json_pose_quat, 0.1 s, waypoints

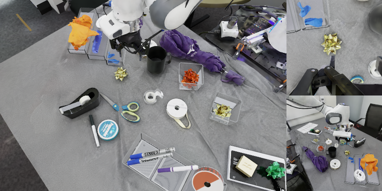R 606 -345 147, -1 -3 -100, -59 81 -2, 72. Camera 902 52 777, -31 -34 -89, -74 67 0
{"arm": {"position": [0.606, -0.345, 0.147], "rotation": [0.007, 0.307, -0.951, 0.013], "gripper": 0.072}}

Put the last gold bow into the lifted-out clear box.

{"arm": {"position": [0.638, -0.376, 0.102], "rotation": [0.000, 0.382, -0.924, 0.001], "gripper": 0.077}}
